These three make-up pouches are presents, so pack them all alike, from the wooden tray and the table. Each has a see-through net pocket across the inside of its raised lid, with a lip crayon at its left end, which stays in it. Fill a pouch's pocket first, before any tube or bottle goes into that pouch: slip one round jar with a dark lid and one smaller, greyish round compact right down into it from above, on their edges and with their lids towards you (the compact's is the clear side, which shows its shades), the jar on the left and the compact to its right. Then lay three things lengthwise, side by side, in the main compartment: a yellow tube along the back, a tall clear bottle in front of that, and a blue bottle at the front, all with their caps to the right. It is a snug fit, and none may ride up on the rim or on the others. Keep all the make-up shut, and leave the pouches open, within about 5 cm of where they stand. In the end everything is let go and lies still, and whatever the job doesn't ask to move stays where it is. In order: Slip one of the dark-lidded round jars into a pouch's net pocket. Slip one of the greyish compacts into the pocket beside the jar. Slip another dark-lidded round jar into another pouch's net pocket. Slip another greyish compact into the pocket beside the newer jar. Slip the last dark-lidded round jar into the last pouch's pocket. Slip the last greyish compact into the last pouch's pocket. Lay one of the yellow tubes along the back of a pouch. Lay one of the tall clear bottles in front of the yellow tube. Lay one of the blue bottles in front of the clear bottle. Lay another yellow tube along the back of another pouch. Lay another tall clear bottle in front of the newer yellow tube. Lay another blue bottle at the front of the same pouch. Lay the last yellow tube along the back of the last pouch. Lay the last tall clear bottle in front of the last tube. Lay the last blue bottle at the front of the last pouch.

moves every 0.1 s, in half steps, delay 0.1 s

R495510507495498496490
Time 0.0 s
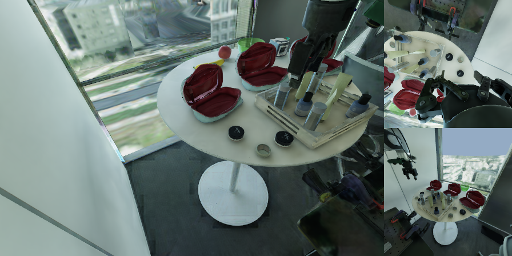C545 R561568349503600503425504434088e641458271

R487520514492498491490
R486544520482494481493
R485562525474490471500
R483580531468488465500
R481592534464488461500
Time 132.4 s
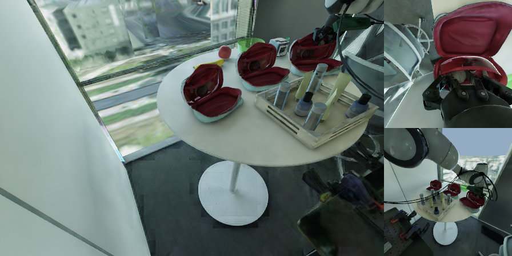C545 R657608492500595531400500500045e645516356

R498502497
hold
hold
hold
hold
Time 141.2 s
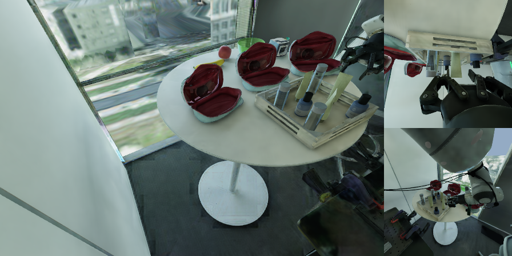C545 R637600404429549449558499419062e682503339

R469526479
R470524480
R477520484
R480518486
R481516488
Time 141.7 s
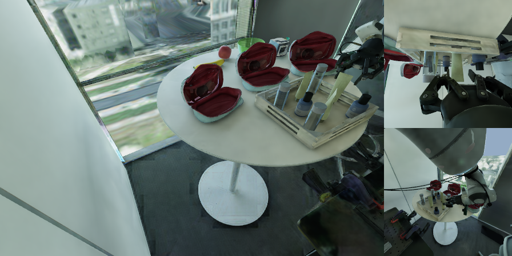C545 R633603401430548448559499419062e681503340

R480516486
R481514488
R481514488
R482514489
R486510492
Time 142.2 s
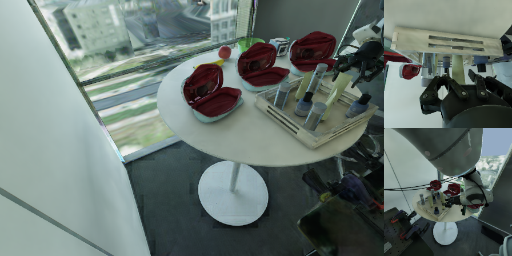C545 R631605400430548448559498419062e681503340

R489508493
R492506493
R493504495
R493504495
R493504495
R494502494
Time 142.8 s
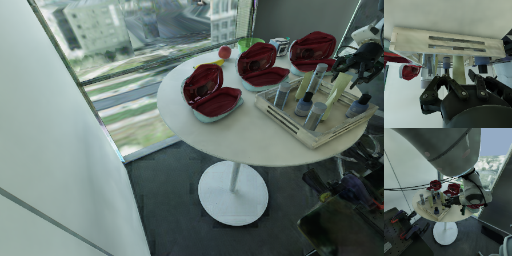C545 R630606400430549448559499419062e681502339

R496500493
R500500496502498499460
R501500497500500500460
R503502501500500500460
R503502501500500500460
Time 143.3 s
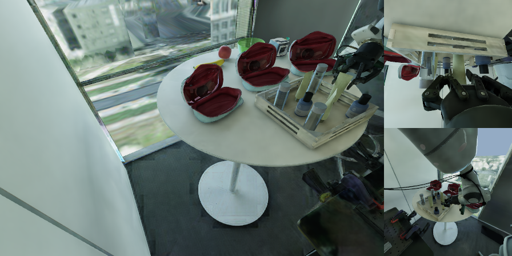C545 R629606399430550449559500419040e680500339

R503504501500500500461
R503504501500500500461
R501504502500500500461
R501502502
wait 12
R501490497
R499476491
R501452497503502494490
R502430503506506490490
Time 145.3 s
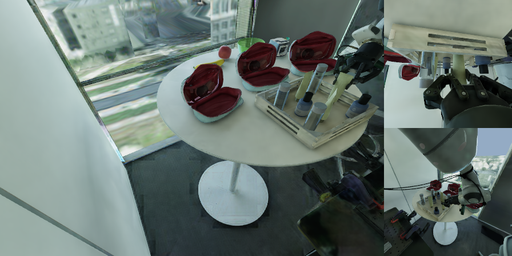C545 R630605399430551449558500419039e679498338

R502410515511512480490
R501400525516518472490
R501404534518522464490
R500412537520526458490
R501426541520528458490
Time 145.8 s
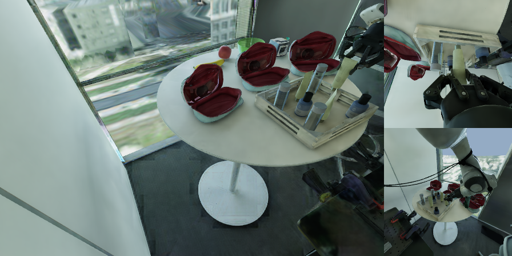C545 R632592408436566462552502415040e673487331

R502438543520530458490
R500456548520530458490
R500470556520530458490
R503484561520530458490
R509496564519530457490
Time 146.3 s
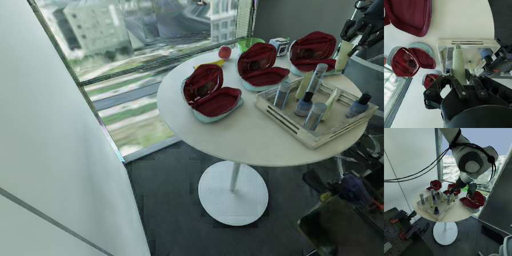C545 R633583422450585485538506408039e664476324

R513502566518530455490
R514502568518528455490
R515502570521528456490
R514500573522530457490
R514500573522530457490
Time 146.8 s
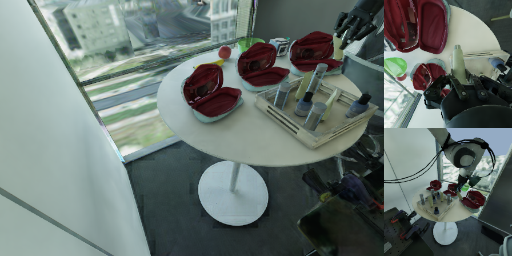C545 R636584437473596505526512404039e657474324

R513500574523530459490
R512508572523530459490
R510514573524532461490
R508534569524532461490
R505552569525532463490
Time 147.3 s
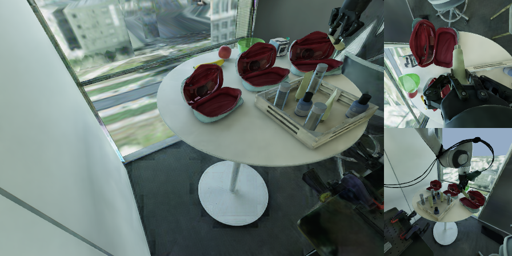C545 R639585450503597522516522404039e649476328

R503568570526530464490
R503576572526530464490
R505580576527530463490
R507580579527530463490
R507580579528530465490
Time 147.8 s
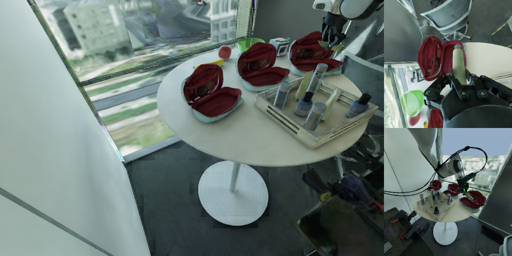C545 R642595460531589534509533406039e639482335

R509578576528526468490
R508566562523522475490
R510560550517518481490
R511552540514516485490
R512546532511516487490
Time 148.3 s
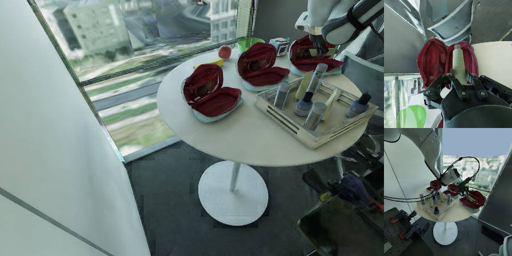C545 R642606468547579540506542410039e630492344

R511542526510514490490
R508534521509512492490
R504532514508510493490
R501530506507508496490
R501532502505508497490
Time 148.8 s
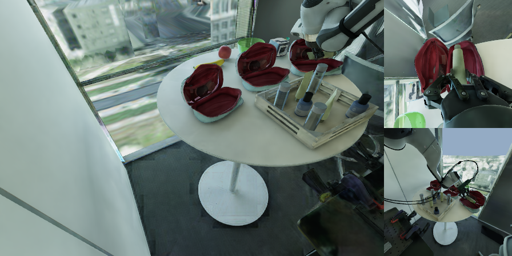C545 R643610470551575541505545411039e627497346

R499532498505508497490
R498534497505508497490
R499530498503508498490
R499526498503508498490
R500522500504508500490
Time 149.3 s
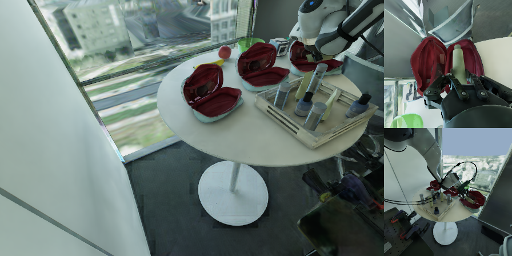C545 R643613470552575541505545411039e626499347

R501518502504508500490
R501518502504506500490
R501518502504506500490
R501516502503506498490
R499512503
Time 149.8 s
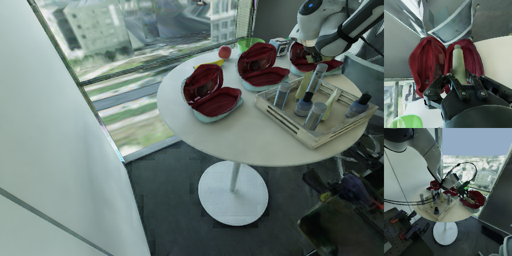C545 R643614469553574541504546411039e626499347

R498506504
R498502504
hold
hold
hold
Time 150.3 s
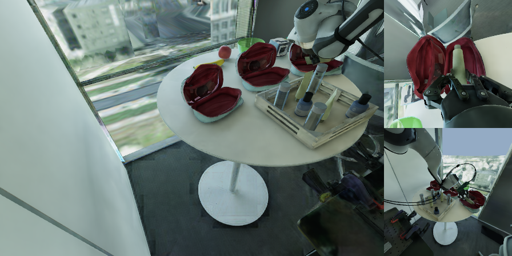C545 R643615470554573541503547412039e626501348

hold
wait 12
R502506503
R501514509501502502490
R503528517
R503536526501504502490
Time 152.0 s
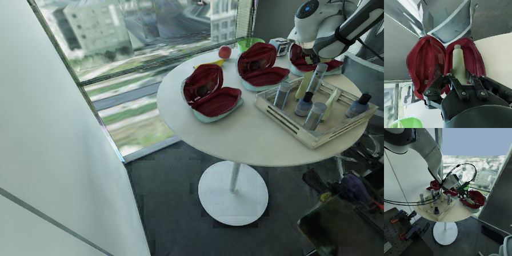C545 R643616470554574540503547412039e626502349

R504540530502506503490
R502538536502506503490
R499534535502506503490
R498528533502506503490
R496526530502506503490
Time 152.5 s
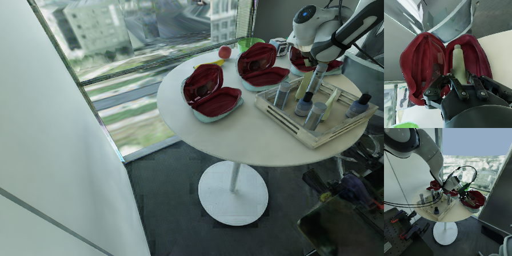C545 R644620474555573541502547412039e626506351

R497526527502506503490
R498526524500506504490
R498524520500506504490
R497520515500506504490
R498514513
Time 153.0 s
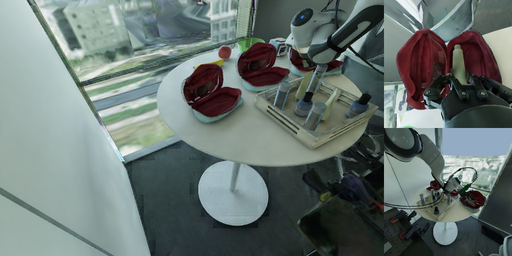C545 R644622476555573541501548412039e627510353

R496512509
R496510509
R495510507499504503514
R497510506499502503506
R499508505498500501506
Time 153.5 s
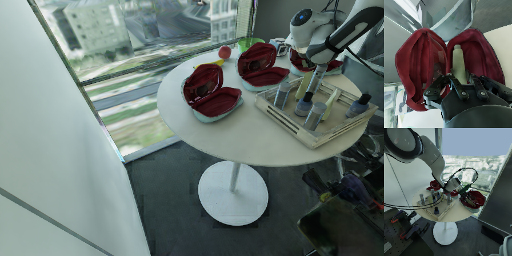C545 R644623477555573540499548413046e627512353

R499506503
hold
hold
hold
hold
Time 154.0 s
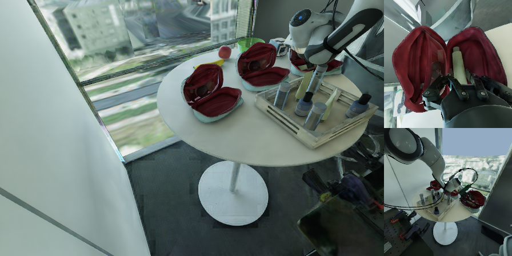C545 R644624477555574540499548412045e626512353

R498490492
R497482483
R486458471
R474434459
R460402447497500495500
R452382433492500491500
R445368425489500485500
R442368420487500485500
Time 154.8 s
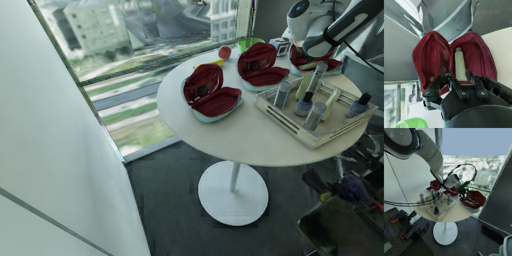C545 R637611475557572540501547412045e624504349

R446374411486500483500
R451380408486500483500
R454392402486500483515
R452404398486502483515
R450430395488502484511
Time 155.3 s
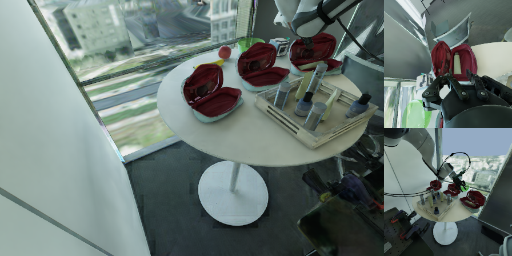C545 R626589465564568534507540408058e618493341

R448452394488500484500
R456472405490500487500
R457484407492500486500
R457488407492500486500
R460488412493502488500
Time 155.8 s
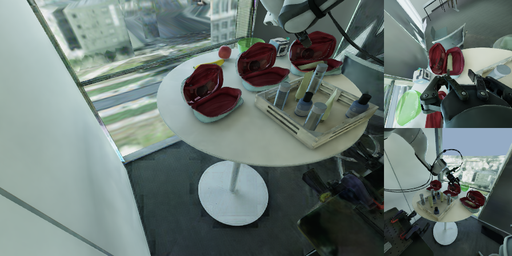C545 R614585452570564530511532406060e613488334

R455486410496502489500
R454484409496502489500
R459484413498502489500
R455484410498502489500
R454486409499504487500
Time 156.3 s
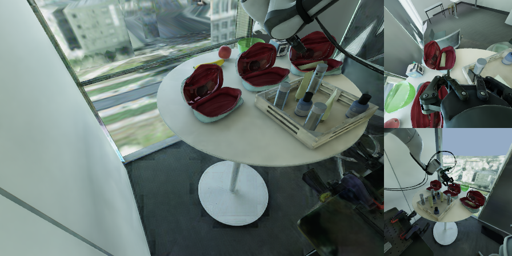C545 R603585440575561527514525404060e608487330

R460486415500504488500
R457486414500504488500
R455486415500504488500
R459488422500504488500
R458488423502504487500
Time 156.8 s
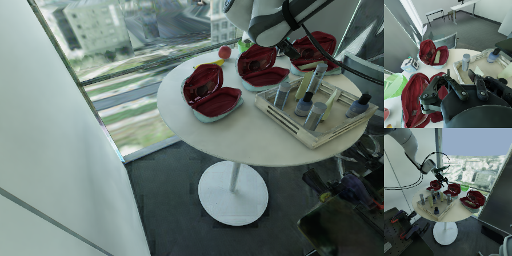C545 R591584426579557524516518403060e603487327

R453490423502504487500
R457492430502504487500
R451492431504504486500
R447492433504504486500
R450494439504504486500
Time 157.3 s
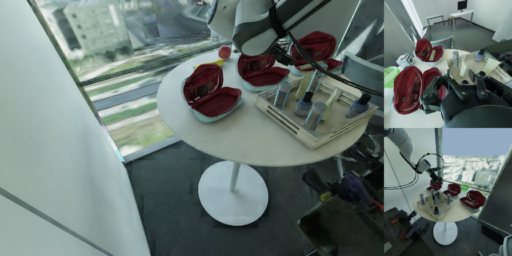C545 R581583412583552522518512402060e597488323

R446500439504504486500
R444504440504504486500
R452506449505504488500
R453524455504504486500
R455540459504504486500
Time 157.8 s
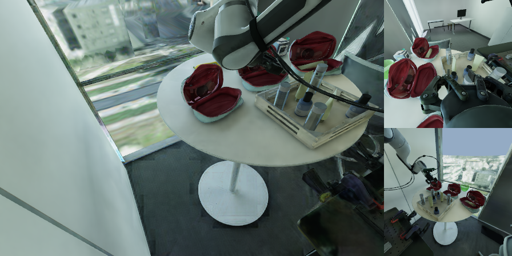C545 R571585400586546520520506402060e590493321

R463544468504504486500
R466554469505504485500
R466556469505504485500
R467552471506504487500
R475534480508504491500
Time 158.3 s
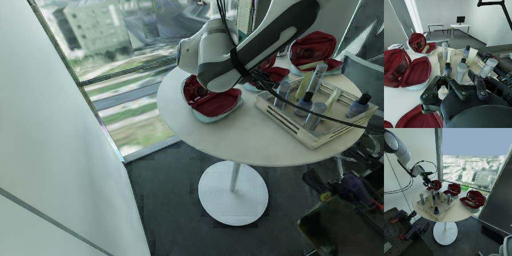C545 R564596393590541519521499402060e583503321

R484528484508504491500
R493522488509504492500
R497520488509504492500
R500518488509504495500
R499510491510504494500
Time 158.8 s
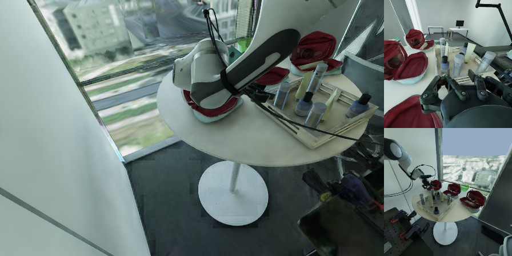C545 R562603390591537517520496402060e579510322

R503506494511504496500
R505504497511502496500
R508504498512502497500
R510504497512502497500
R511504498512502497500
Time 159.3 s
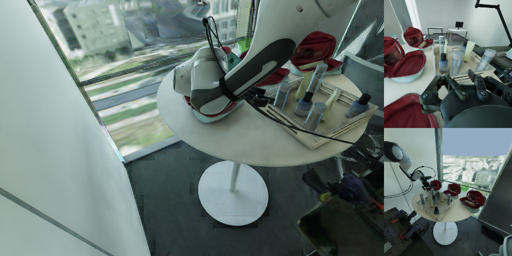C545 R563606389592536517520494402060e579513322

R509500499513502499500
R507498500513502499500
R507494500513502499500
R505494501513502499500
R505494501513502499500
R505494501513502499500
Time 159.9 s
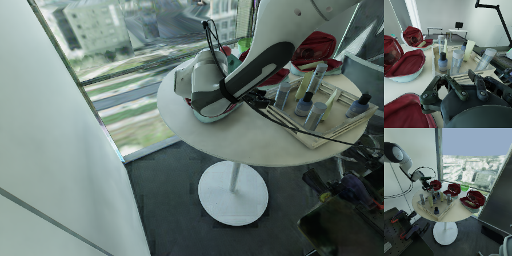C545 R563607389592535517520495402060e578513322

R505494501512502500500
R505494501509500499500
R505494501
R504494500
R503494498
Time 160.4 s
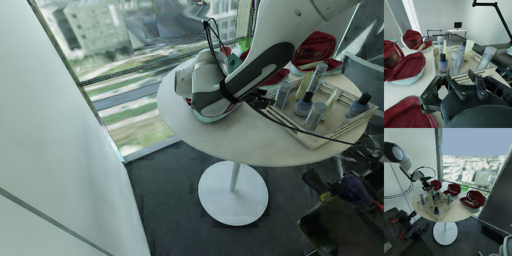C545 R564607389592534517518500402060e578513322

R502494499
R501494502
R501494502
R500496504
hold
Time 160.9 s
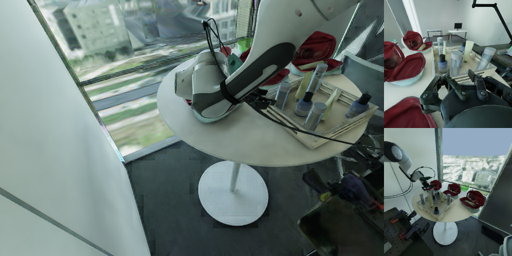C545 R564606389592534517519500402060e578513321

hold
hold
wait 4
R507502505
R516504507
R530508508
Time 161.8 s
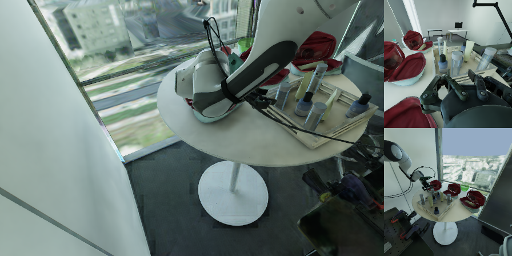C545 R565606389592534518519500402060e579512322

R542512508
R534508503
R534506503
R531506501
R529506502
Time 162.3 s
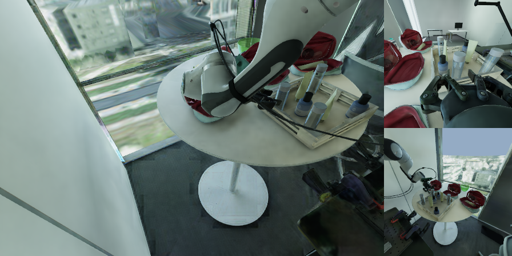C545 R571609391592534517519499402060e580510323

R523504500
R519502501
R517502502
R516502504
R516504504
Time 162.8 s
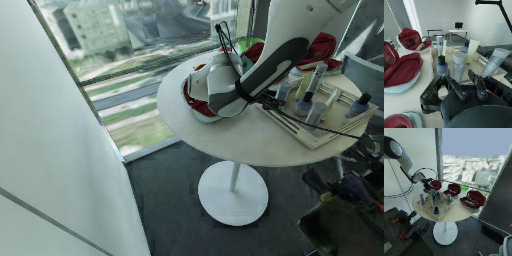C545 R575610391592534518519499402060e582508324

R515504505
R514504504
R508502502
R504500500
hold
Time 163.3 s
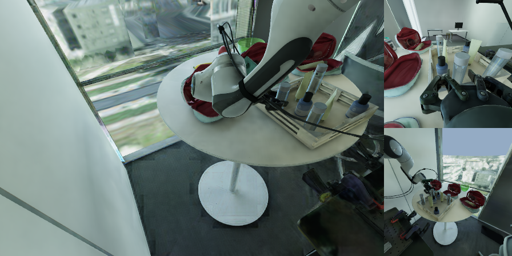C545 R577611391592534518519498402060e582508324

hold
hold
hold
hold
hold
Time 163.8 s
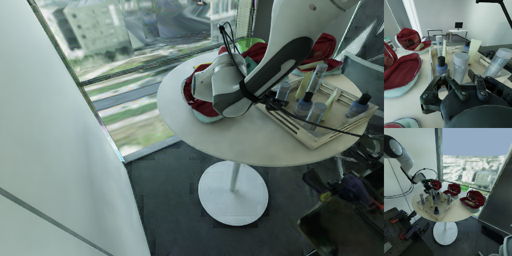C545 R577611392592534518519500402060e583507324

R498500501500500500460
R500500500500500500460
R500500500500500500460
R500500500500500500460
R499502498500500500464
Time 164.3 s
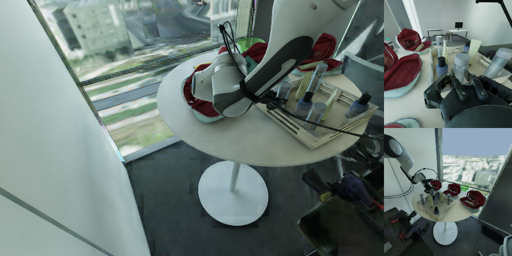C545 R577611392592534518519500402035e583507324

R499502498500500500466
R499502498500500500466
R502488496500500500466
R505476493
R511448496499500503490
R516420500
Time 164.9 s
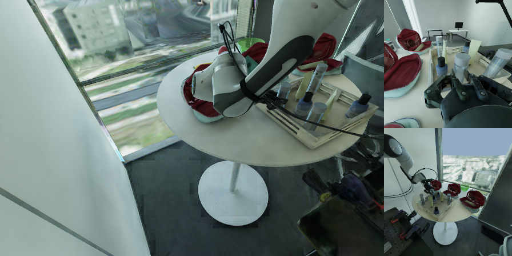C545 R577610391592534518519500402035e584504323

R520392511501500509490
R524372518500498512490
R526362524499498514490
R523360528496496516490
R532378535496494521490
